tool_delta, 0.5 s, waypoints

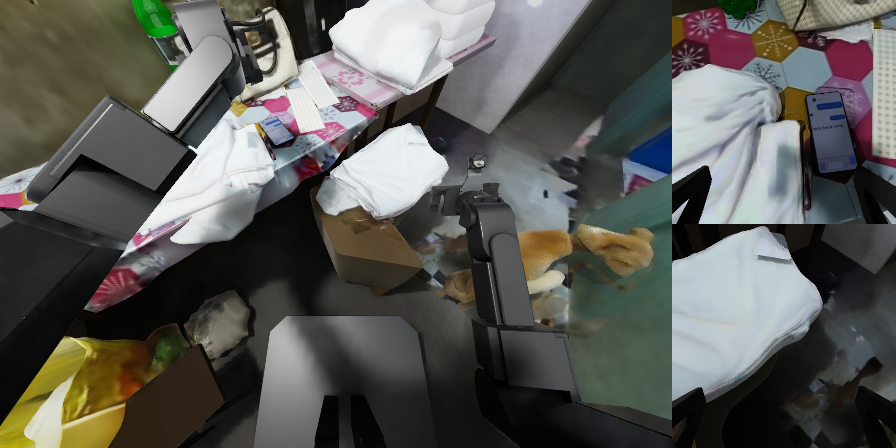R 313 428 346, 12 53 84, 99 -14 -5, 99. L -250 245 510, -30 74 60, 89 1 45, 96. Base. Camera 440, -1 87 49, 100 1 0

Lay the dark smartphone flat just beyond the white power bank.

R500500500500500500500 L500500500500500500501 B521510472
